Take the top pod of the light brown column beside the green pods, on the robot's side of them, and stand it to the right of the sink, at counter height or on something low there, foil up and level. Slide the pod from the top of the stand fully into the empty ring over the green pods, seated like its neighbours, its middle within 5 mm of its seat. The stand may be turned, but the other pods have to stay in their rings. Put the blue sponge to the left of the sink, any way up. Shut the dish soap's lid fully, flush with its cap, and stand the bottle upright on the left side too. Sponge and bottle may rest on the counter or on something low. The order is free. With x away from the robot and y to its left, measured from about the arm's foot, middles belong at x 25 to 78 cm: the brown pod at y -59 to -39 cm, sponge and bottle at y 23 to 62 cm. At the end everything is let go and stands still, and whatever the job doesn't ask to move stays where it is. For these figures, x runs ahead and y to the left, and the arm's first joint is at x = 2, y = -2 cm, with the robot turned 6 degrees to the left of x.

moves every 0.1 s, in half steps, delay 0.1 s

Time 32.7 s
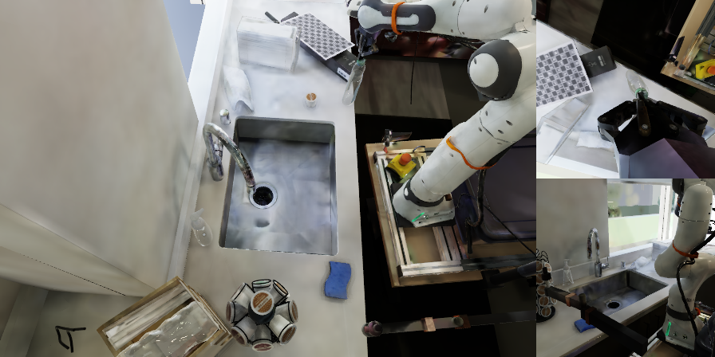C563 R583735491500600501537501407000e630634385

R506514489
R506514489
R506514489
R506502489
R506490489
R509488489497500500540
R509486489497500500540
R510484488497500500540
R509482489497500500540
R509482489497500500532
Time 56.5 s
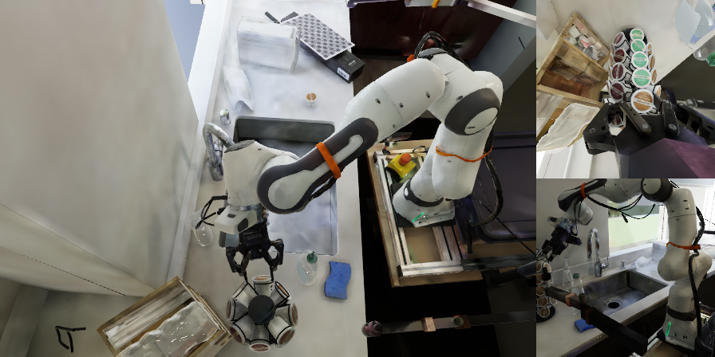C563 R491722286511573432599500515063e593642371

R497484529
R495480535
R498478537
R501474537500498497524
R504468537501498496524
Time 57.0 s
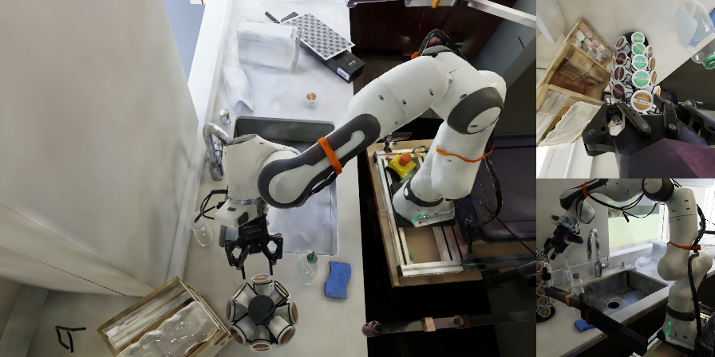C563 R490720290508573432599502514068e595641371

R502460535501498496521
R502454532501498496512
R501460524
R500470516
R500480510
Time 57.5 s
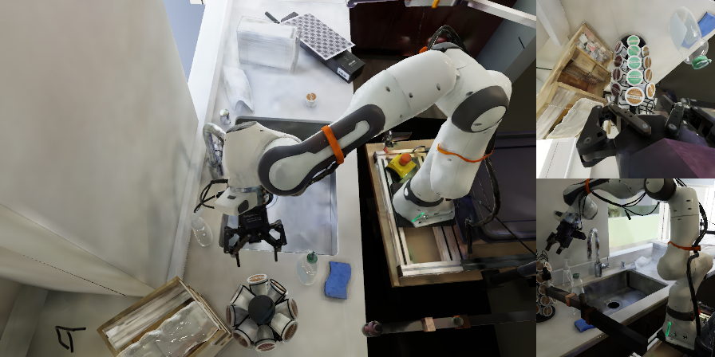C563 R490716295508574433599502514089e597640372

R499486507
R498490506
R497494503
hold
R498502496
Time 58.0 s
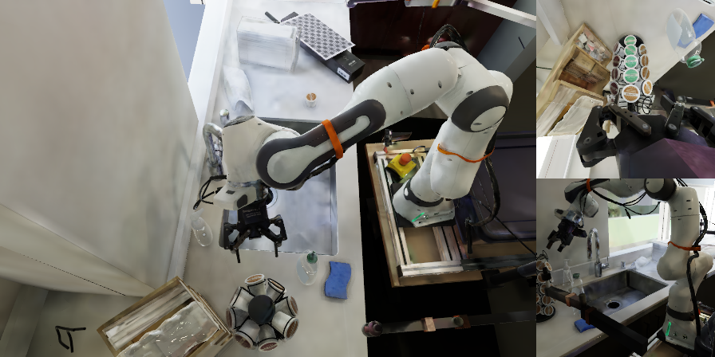C563 R490713296510573432599501515089e597640372

R498504493
R498504496
R497504497
R496504502
R496504502
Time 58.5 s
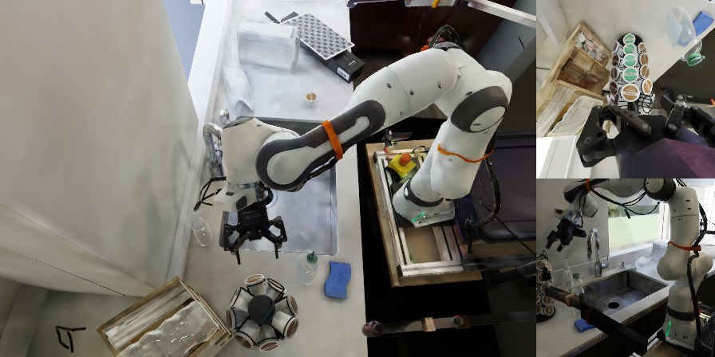C563 R491713295510573432599500515089e597640372

R497502503
hold
hold
hold
hold
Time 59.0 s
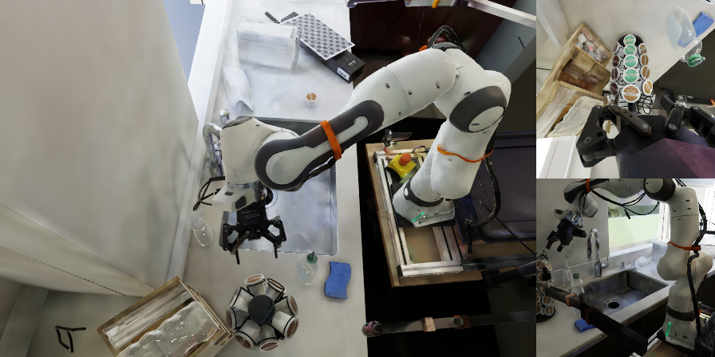C563 R490714296510573433599500515089e596641372

hold
R497504497499496502460
R495508496499494502460
R494510495499492502460
R491512492499488502460
R491512492497488500460
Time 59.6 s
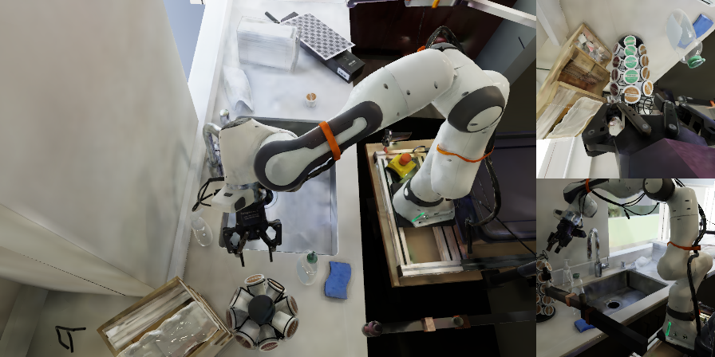C563 R490715295511574433599500516056e595641372

R491512492497486500460
R491512492497486500460
R491512492497484500464
R492510491496484502473
R492510491496484502483
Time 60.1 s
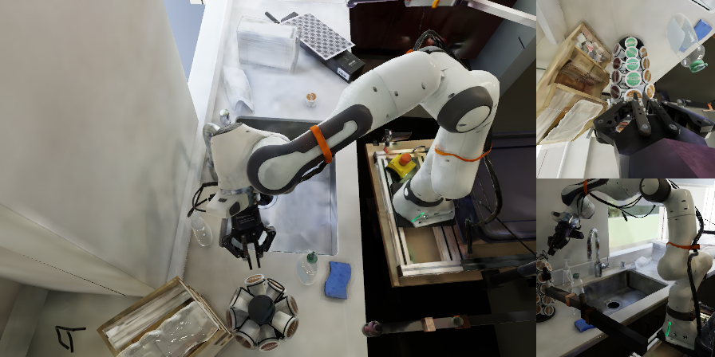C563 R488717295515574435598499521012e591644373

R492510491496484502493
R492510494496482502500
R492510491496482502500
R492510491496484502500
R498510483496486502500
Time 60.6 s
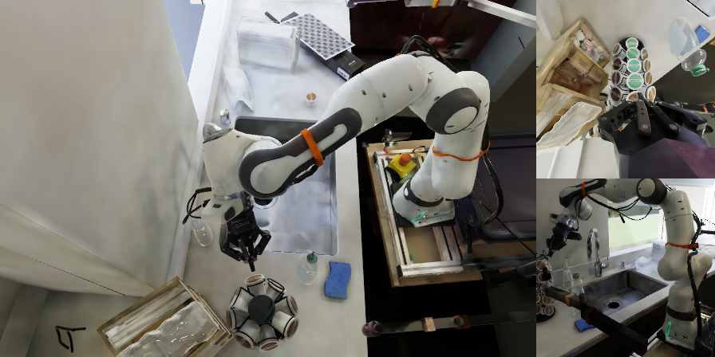C563 R487720293519574436596498527000e586647374

R503510477496488502500
R506508477495490503500
R508504478495492503500
R505504481496494505500
R504502483496496505500
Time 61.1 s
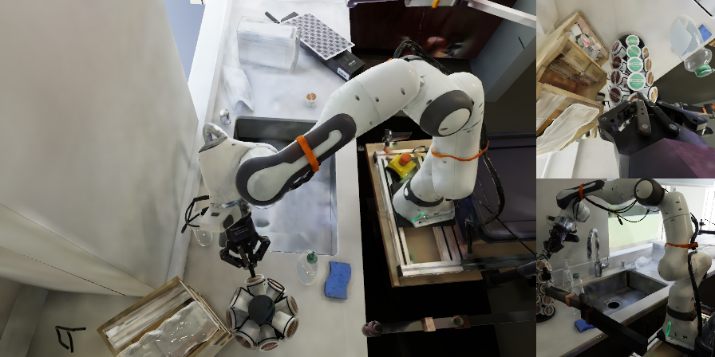C563 R488722290522574436595498531000e583648373

R503502487496496505500
R500502490496496505500
R498502493496498505500
R498502493496498505500
R498502493496498505500
R499502494496498505500
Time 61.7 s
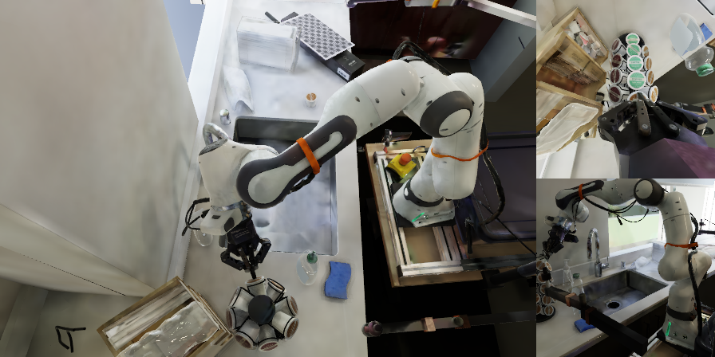C563 R488722289522574436595498531000e583649373

R496498505
R495492516
R493488525
R490484535
R489480540497500500540
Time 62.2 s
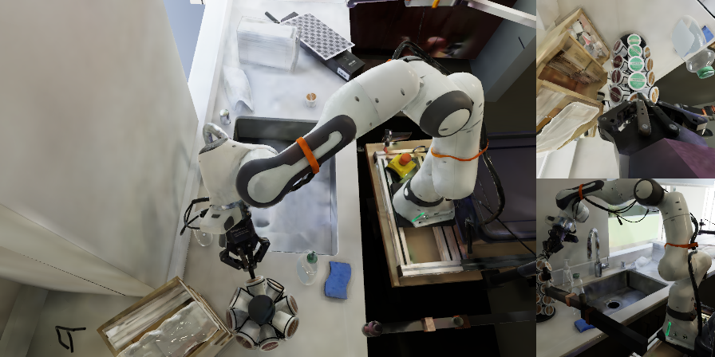C563 R486722290521574436595500531000e583649373

R490478544498498499540
R495474537498496499540
R499470533500496497540
R500470528500496497540
R501470527500496497540
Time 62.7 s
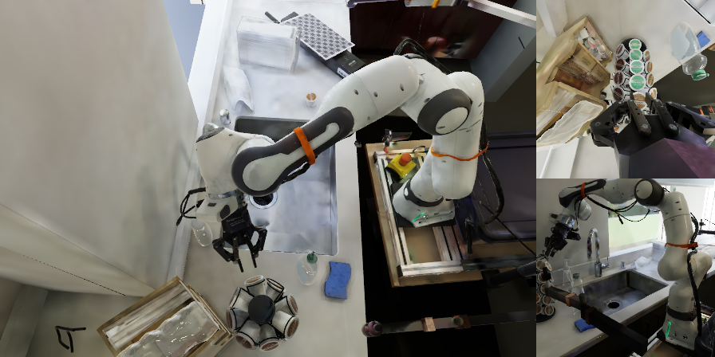C563 R484719295520573435595501531040e583649374

R502476522500498497540
R505484519500498497539
R507488516500498497530
R509492515500498497521
R508492512500498497512
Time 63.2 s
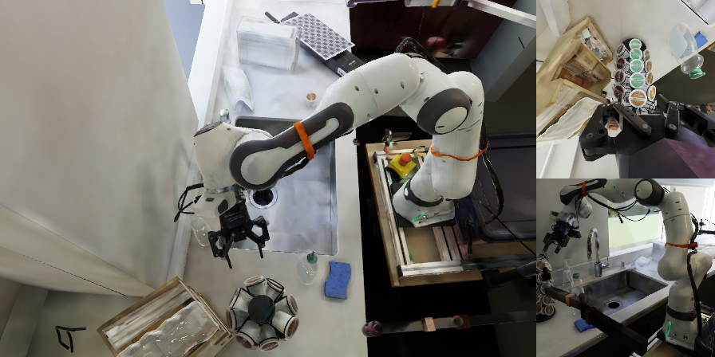C563 R483717296520573435595501531086e583649375

R508492512
R507492511
R505492509
R503494505
R503496503
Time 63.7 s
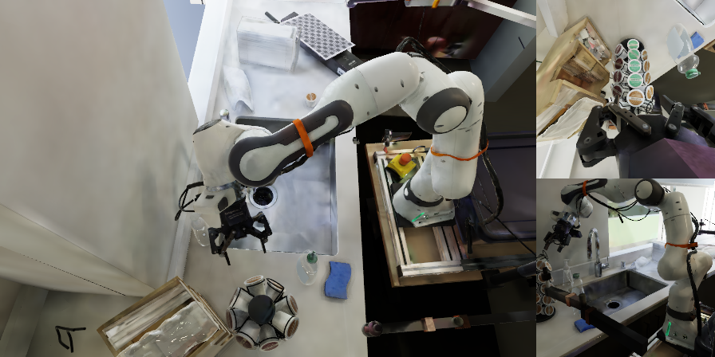C563 R484716298522573435595500532089e583649375

hold
hold
hold
hold
hold
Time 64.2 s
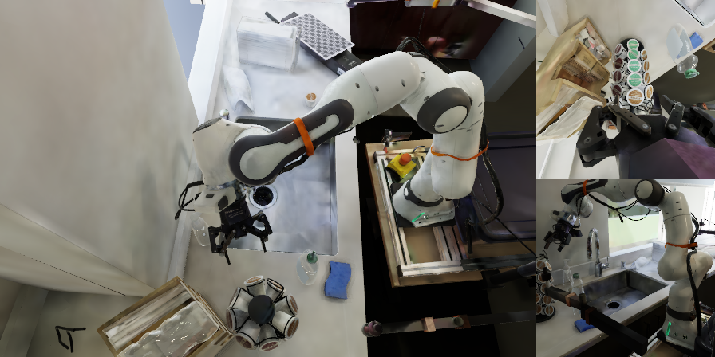C563 R484715298522573435595500532089e583648375

hold
hold
hold
hold
hold
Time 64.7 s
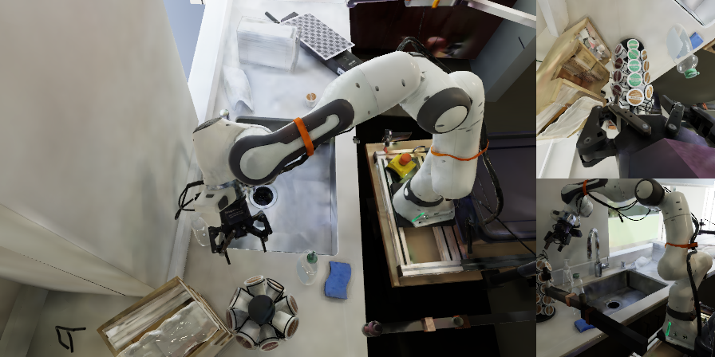C563 R484715298522573435595500532089e583648375

hold
hold
hold
hold
hold
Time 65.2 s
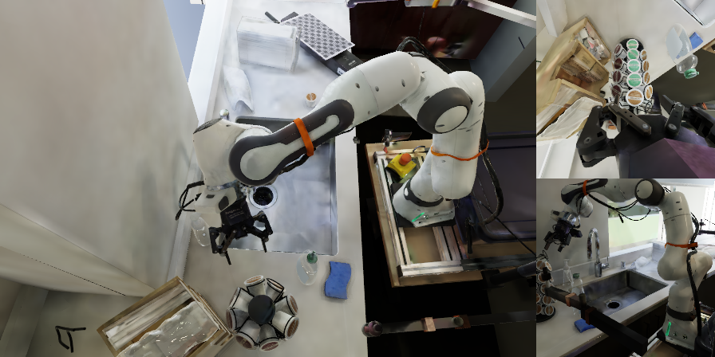C563 R485716298522573435595500532089e583648375

done
